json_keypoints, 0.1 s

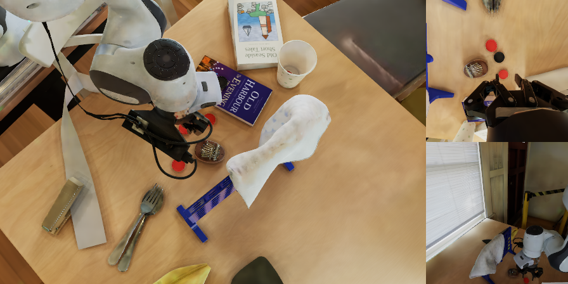R 449 125 38, -1 0 -100, -99 -14 1, 50. Camera 687 -45 941, -16 20 -97, 77 64 0
{"arm": {"points": [450.0, 124.3, 157.8, 483.5, 129.4, 37.5, 414.6, 119.7, 38.0]}}

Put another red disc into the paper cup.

{"arm": {"points": [455.2, 127.4, 150.6, 489.2, 132.0, 30.5, 420.4, 121.9, 30.8]}}
